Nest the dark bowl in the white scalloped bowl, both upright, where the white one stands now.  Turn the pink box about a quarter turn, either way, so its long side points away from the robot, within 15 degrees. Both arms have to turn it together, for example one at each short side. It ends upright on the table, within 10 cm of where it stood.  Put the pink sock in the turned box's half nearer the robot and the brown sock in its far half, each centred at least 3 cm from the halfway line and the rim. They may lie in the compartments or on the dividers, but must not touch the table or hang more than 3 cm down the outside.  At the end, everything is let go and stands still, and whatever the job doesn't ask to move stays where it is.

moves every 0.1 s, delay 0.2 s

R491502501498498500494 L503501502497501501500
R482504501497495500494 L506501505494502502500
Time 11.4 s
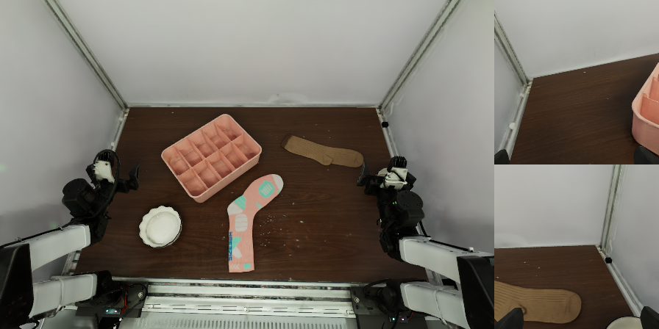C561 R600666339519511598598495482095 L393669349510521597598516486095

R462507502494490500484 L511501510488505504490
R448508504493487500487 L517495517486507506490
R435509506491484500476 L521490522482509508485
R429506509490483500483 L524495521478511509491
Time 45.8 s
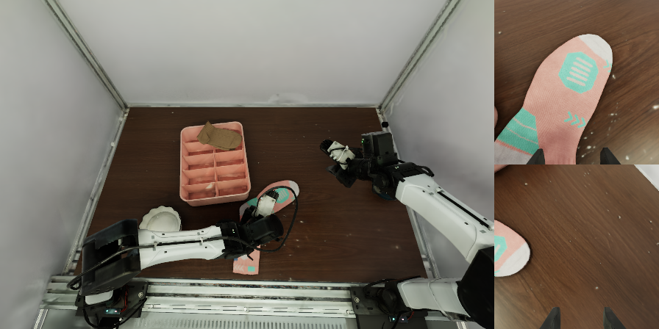C561 R568673341467578554568480571035 L512691311537568564586501449043

R579519460481497494500
R570517461481495496500
R561511467483493498500
R544509474486492500500
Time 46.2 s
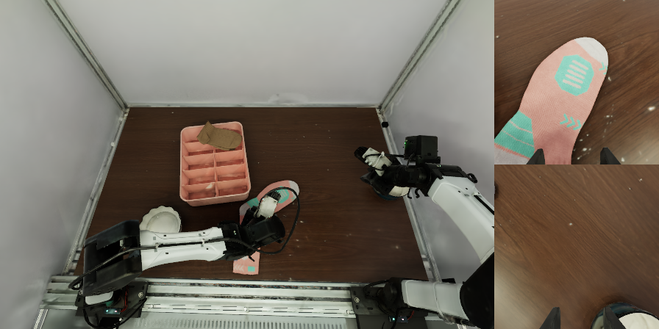C561 R597677331477587544572484568035 L512691311537567564586502449043

R531510477487492501500
R512509482490493503500
R501506488493494504500
R495504493494495504500
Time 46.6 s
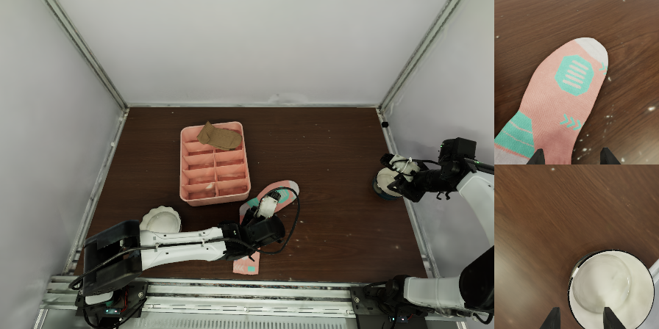C561 R611678326479591536569488571035 L512691311537567565586502449043

R495504495495497505500
R495504496495498505500
R495504496496498505500
R496503497496499504500
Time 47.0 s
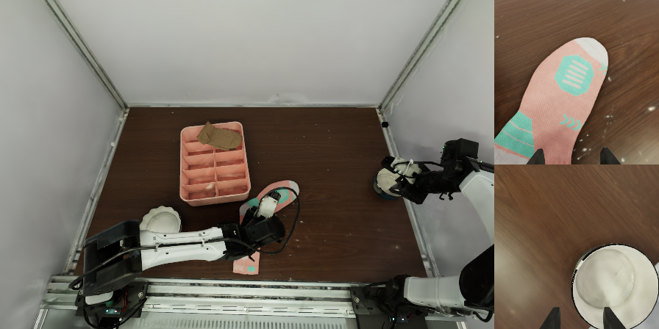C561 R611678325478591534567489573035 L512691311537567565586502449043

R498501497498499503500
hold
hold
hold
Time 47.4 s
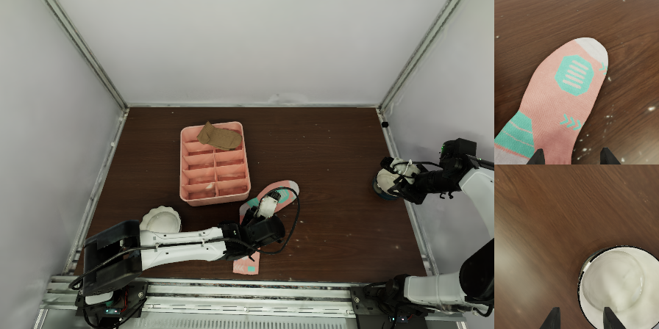C561 R610679324474591531567494574035 L512691311537567565586502449043

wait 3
L501509502
L502518503
L503531505
L502543505
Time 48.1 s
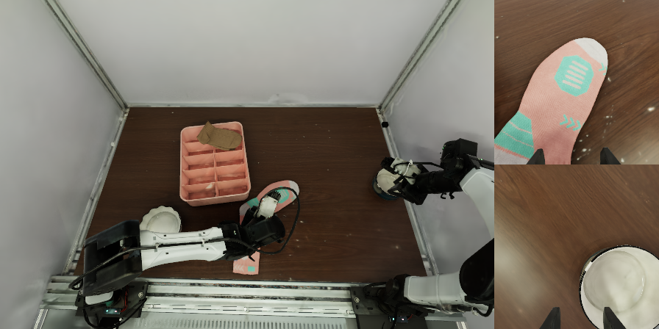C561 R610679324474591531567494574035 L513691311537566565586501449043

L500543504
L498538502
L496524501499500501460
L496516501499500501460
